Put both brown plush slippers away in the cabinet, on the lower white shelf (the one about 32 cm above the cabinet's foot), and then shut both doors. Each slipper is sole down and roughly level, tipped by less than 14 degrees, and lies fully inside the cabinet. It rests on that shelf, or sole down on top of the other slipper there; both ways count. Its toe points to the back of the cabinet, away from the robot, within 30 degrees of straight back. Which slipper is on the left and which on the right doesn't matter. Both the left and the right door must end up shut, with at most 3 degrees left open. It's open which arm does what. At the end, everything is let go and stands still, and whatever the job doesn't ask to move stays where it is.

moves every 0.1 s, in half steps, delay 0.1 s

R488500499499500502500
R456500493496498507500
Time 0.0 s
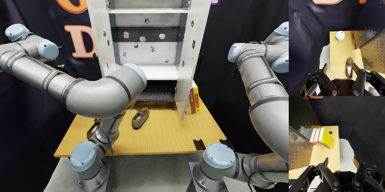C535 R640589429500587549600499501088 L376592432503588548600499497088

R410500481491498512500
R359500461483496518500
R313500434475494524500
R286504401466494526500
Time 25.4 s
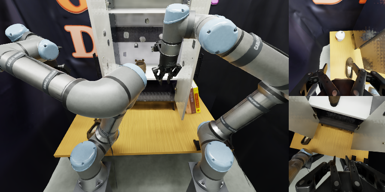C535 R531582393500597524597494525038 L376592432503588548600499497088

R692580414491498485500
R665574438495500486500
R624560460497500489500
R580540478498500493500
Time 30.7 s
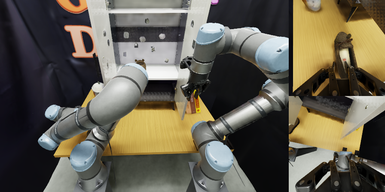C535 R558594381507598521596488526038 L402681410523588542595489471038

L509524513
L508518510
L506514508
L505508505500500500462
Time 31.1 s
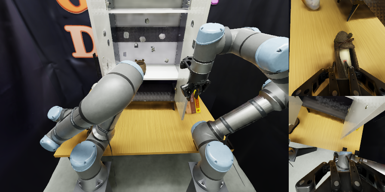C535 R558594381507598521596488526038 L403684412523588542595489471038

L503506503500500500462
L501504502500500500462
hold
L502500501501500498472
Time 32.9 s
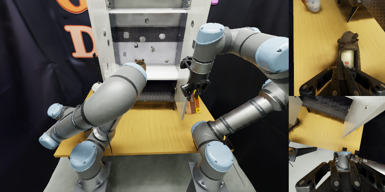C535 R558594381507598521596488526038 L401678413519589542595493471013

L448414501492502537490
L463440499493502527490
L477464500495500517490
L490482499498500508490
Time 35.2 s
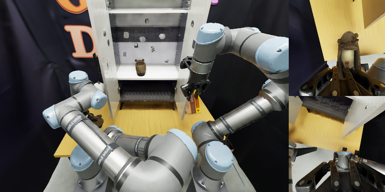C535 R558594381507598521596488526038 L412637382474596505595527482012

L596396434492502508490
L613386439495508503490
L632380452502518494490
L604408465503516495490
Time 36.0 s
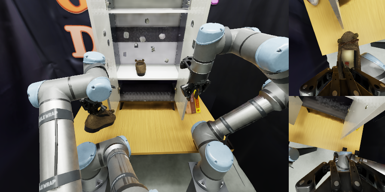C535 R558594381507598521596488526038 L436615373475597507593526473012

L621416503518532478490
L627414504519534476490
L631410505521534476490
L644402509524538473490
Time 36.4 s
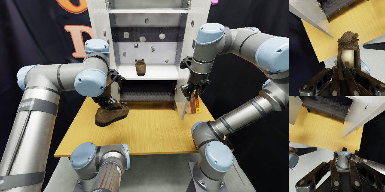C535 R558594381507598521596488526038 L454603373488597519589519460012

L657390514528538470490
L623414512523528477490
L626410515525526476490
L607418524530510479490
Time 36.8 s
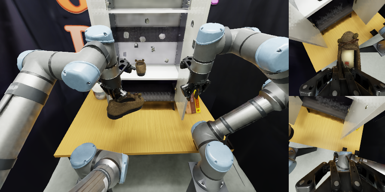C535 R558594381507598521596488526038 L469592375500596529585515450012

L598418536537496479490
L572438531531492483490
L547458525522492487490
L527474515512494493490
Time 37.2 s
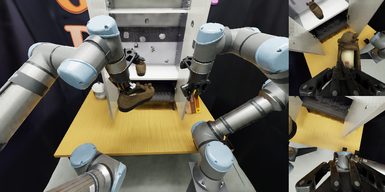C535 R558594381507598521596488526038 L481583378509590543586515451012

L514486508507496496490
L507492506
L503496503
hold
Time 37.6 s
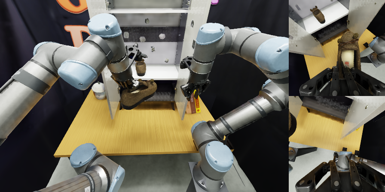C535 R558594381507598521596488526038 L482581379510589545587515453012

hold
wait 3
L502498507
L508488525500496500490
L521474555500492500490
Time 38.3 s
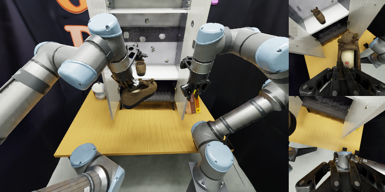C535 R558594381507598521596488526038 L483581380510588546587515453012

L535456594500486500490
L549444637500480500490
L564438680502474501490
L579440719502468501490
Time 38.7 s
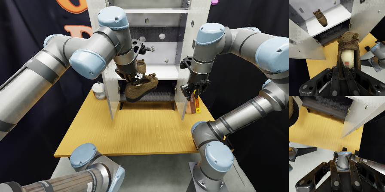C535 R558594381507598521596488526038 L486576389507588546589515457012

L592450756502464501490
L574466707502470501490
L579482727504468501490
L584500747504466501490
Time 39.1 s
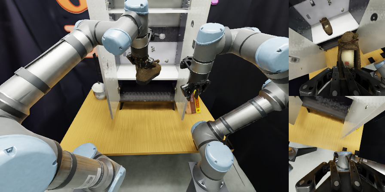C535 R558594381507598521596488526038 L497570419500588547594515471012

L568504700504474501490
L577524727504470499490
L580546746504468499490
L564542699504474499490
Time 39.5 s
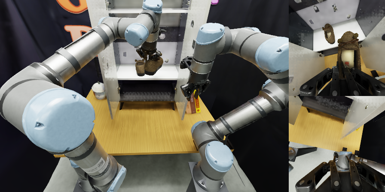C535 R558594381507598521596488526038 L506571446494588548597516483012

L567562718506472500490
L566582722506472500490
L567600733506470500490
L551584683504476499490
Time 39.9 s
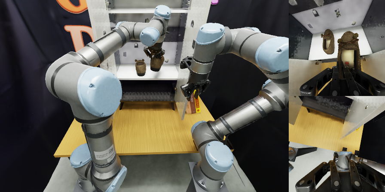C535 R558594381507598521596488526038 L514578469489587549598516493012

L548590672504478501490
L539590653504480501490
L535586635504482501490
L526570606504486501490
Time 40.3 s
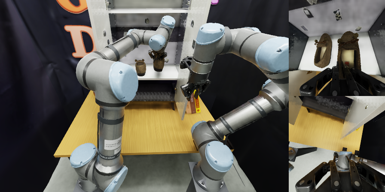C535 R558594381507598521596488526038 L520590493483586549599517504012

L517548571504490499490
L510528542502494499490
L505514522
L501506511
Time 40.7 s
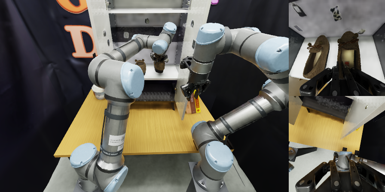C535 R558594381507598521596488526038 L523596501482585549598516508012

L500502506
hold
hold
hold
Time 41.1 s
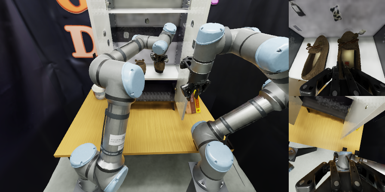C535 R558594381507598521596488526038 L523596502482585549598516509012

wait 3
L500512500499500496490
L498524499500500492490
L498536499499500487490
L497530497499500489490
L497524497500500492490
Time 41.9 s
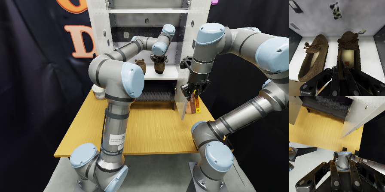C535 R558594381507598521596488526038 L523599502484586549599513509012

L499522498
L499514498501500498526
L499508498501500498526
L499504498500500500526
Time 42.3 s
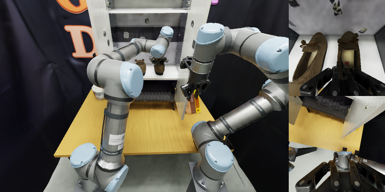C535 R558594381507598521596488526038 L523602502486586549599511509012

L499500498500500500526
L499500498500500500522
L499500498500500500506
hold
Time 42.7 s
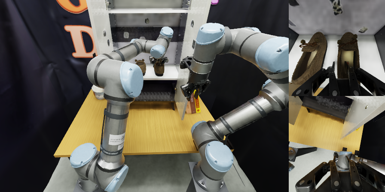C535 R558594381507598521596488526038 L522602502487586549599510509038

hold
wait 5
L507460475
L511422449
L511398410
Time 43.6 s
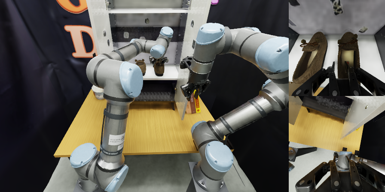C535 R558594381507598521596488526038 L522600500487586549599510509038

L509386378
L504412398
L501440424
L500468454
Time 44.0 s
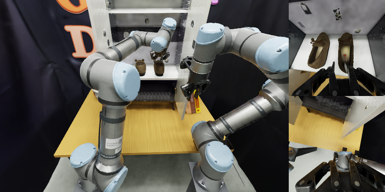C535 R558594381507598521596488526038 L523589490487586549599510509038

L500486475
L501494488
L502498494
hold
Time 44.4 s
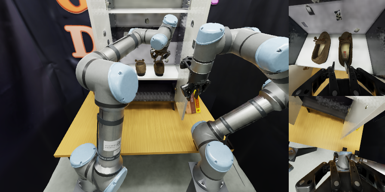C535 R558594381507598521596488526038 L523586485487586549599510509038

hold
L499502504
L499502504
L499502504
L499502504
L499502504
L499502504
hold
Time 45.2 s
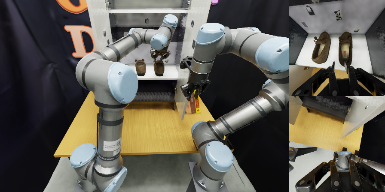C535 R558594381507598521596488526038 L523586485487586549599510509038

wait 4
L497498487498504501500
L484494457495510505500
L464488408487520509500
L439486347479532515500
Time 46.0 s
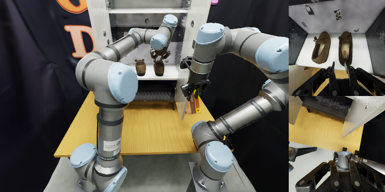C535 R558594381507598521596488526038 L522586483487587548599512506038

L413488289472546520500
L390500233467558524500
L409504280472548520500
L394520249470554521500
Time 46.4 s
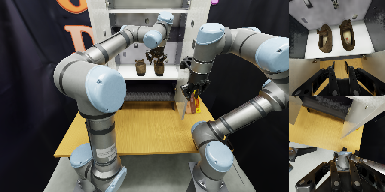C535 R558594381507598521596488526038 L512584458488591540597519486038

L423520314478540515500
L406540275471548517500
L390562240466556518500
L410556284472546513500
